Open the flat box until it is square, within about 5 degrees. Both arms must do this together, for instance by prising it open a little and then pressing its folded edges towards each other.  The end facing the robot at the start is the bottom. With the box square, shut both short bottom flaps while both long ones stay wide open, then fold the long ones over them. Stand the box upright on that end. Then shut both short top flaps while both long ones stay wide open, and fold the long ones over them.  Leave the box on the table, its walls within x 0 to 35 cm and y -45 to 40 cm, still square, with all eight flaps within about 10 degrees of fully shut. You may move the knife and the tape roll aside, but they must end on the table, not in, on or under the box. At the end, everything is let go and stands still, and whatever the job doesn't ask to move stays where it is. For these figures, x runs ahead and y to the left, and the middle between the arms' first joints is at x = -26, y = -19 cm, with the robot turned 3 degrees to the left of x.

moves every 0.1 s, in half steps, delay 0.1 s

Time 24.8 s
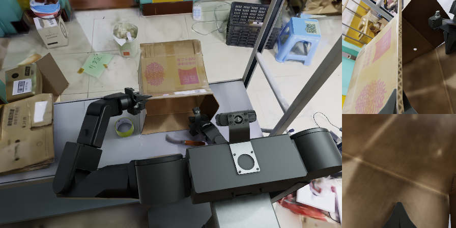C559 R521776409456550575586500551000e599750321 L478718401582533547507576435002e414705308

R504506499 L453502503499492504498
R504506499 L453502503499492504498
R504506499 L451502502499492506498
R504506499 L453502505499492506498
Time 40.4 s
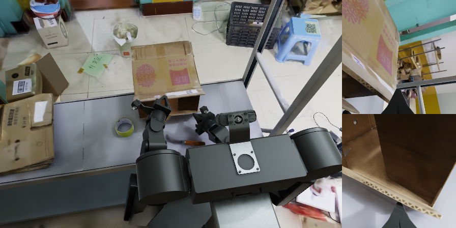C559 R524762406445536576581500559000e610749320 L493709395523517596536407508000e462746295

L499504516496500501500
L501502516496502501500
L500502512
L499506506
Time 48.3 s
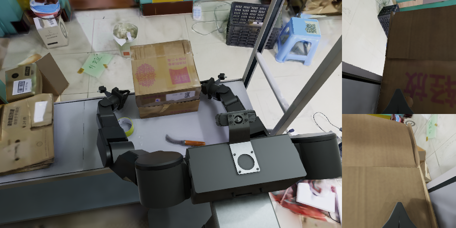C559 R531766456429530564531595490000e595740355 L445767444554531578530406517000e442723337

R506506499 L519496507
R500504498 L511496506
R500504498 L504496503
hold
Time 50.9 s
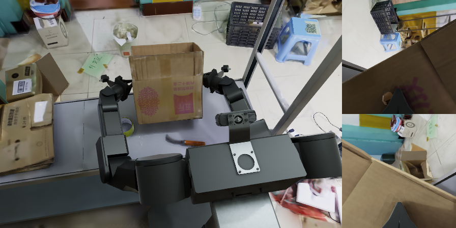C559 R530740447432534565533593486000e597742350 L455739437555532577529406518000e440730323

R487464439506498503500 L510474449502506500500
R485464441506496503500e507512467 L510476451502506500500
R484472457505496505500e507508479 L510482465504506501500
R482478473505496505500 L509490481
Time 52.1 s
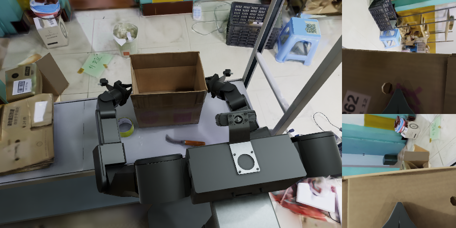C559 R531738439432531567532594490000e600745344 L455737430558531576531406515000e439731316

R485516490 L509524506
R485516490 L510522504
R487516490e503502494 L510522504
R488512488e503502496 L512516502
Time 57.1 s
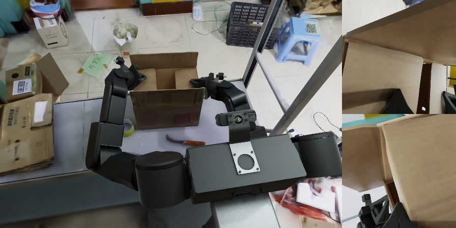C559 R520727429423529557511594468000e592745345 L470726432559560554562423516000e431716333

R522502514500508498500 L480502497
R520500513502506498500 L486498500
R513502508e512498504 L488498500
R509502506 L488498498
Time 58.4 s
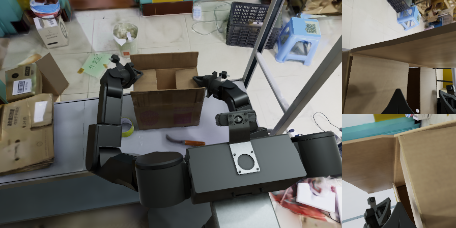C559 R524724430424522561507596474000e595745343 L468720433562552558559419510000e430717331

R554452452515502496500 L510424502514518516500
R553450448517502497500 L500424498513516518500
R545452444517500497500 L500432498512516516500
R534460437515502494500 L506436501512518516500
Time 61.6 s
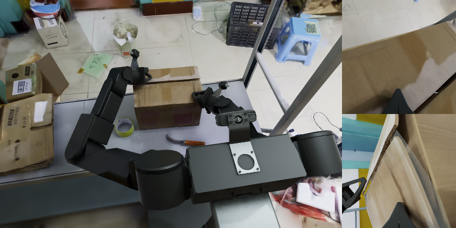C559 R521724409436539566541590486000e599746342 L477721427560566546580451467000e420701333

R500512498 L506514491
R500510500 L505512493
R500510500 L505514493
R500510500 L505514493
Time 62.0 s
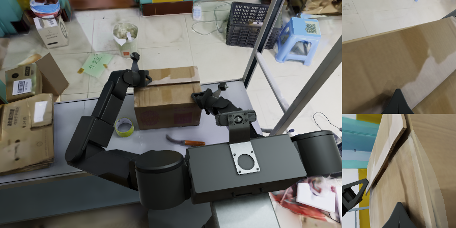C559 R521726409436538566540591487000e599746340 L477724426560565547580451466000e420702332

R502512500 L505514495
R502512500 L505510495
R502512498 L505506497
R500512498 L505504497
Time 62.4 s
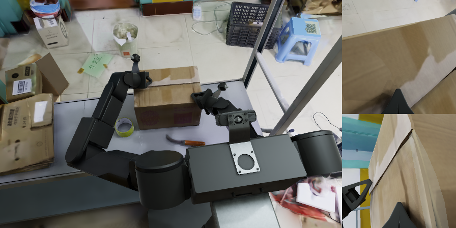C559 R520726409435537567539591488000e600746340 L478725426560565547580451466000e420703331

R502510500 L505504497
R502510498 L505504497
R500510498 L505504497
R500510500 L503502496
R500510500
R500510500
R500510498
R500508500
R500510500
R502508500
R495482505509500509500 L515480510510500487500
R488456512519502519500 L527456520520500475500
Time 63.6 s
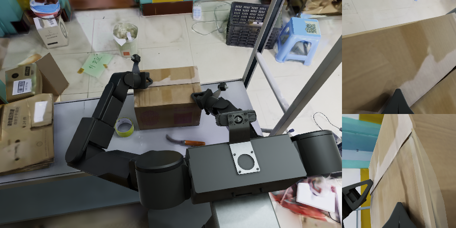C559 R520726410435535567538592489000e600746339 L478726426560564547580451465000e420703331

R504432499516500515514 L509436506513500480514
R515412484513498508509 L483422489506500491508
R520404477519498505530 L475428476505502497526
R522408479528496504523 L460440471506500499520
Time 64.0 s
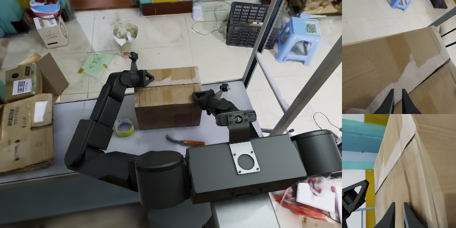C559 R522723408434532568535593490014e601747337 L478717424567556549574445462012e419703328

R523420479528494502536 L460454469506498499536
R522430477526494500525 L467464466504500499526
R515434472526494502535 L475470468502502498538
R508438473524494504524 L475470476504500499526
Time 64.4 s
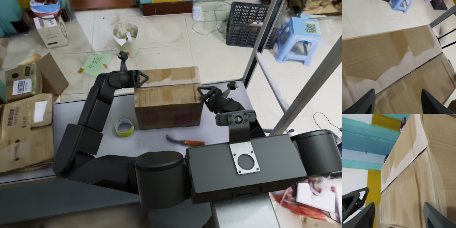C559 R529717406434527571537593499059e607746337 L469711418566556551575446462055e413698321

R508448473518496503513 L483472481504502499514e493498479
R501456478514496502500 L492482489e498504488
R501454480515494504524 L497480493505500497525
R501454482515494504524 L495480491503500496525
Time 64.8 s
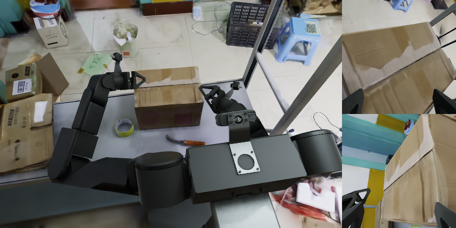C559 R531714404434524571539592505082e611745337 L466708415566556551575446462080e411696316

R505458481514496504513 L492480489502500498514
R501456480514496504500 L491480493
R501456480514496504500 L493482491
R501454480515496504500 L493482491
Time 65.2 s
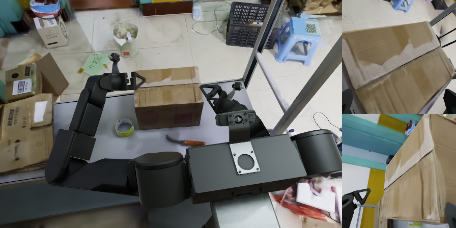C559 R532714403434523571540592507099e613745336 L464707413565556551576446462098e410695314

R501456482514496504500 L495482491
R497460481512494504500 L501484496
R494458485511496506500e492502501 L504486499
R494460487511496506500e490502500 L504488501
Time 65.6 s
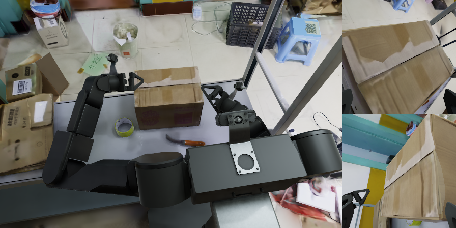C559 R533713402434522572541591509099e615745336 L462706411565556551576446463098e410694312

R492460487511496508500 L504486501
R492458487509496507500 L504486501
R493468491507498505500 L504490501
R493476495507498505500 L504494501
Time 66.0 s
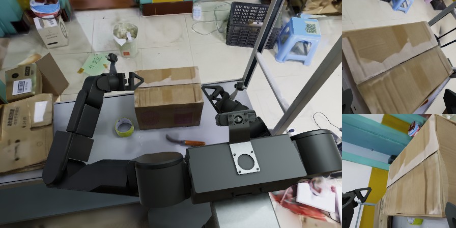C559 R533710400433520571539591512099e614745335 L462705411566555552575446462098e410694312

R492486497 L502496502
R496492499 L502496502
R498494500 L502496502
R498496500
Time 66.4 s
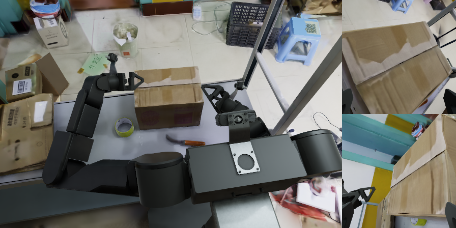C559 R533709400432518571538592513099e614745335 L462705411566555552575446462098e410694312

hold
hold
hold
hold
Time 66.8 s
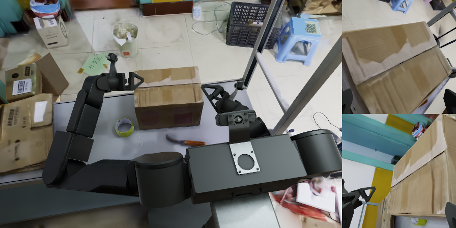C559 R533709400432518571538592514099e614745335 L462705411566555552575446462098e410694312

hold
hold
hold
hold
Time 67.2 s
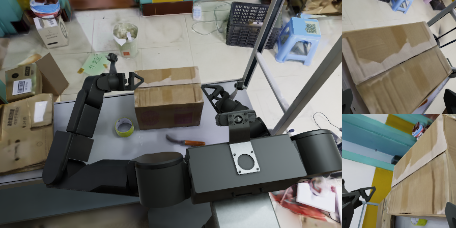C559 R532709400432517571538592514099e614745335 L462705411566555552575446462098e410694312

hold
hold
hold
hold
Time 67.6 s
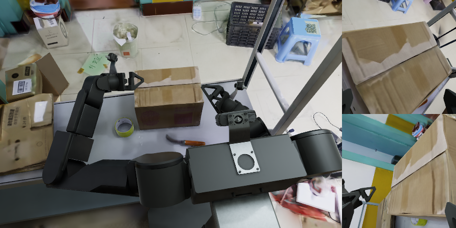C559 R532709400432517571538592514099e614745335 L462705411566555551575446462098e410694312

done
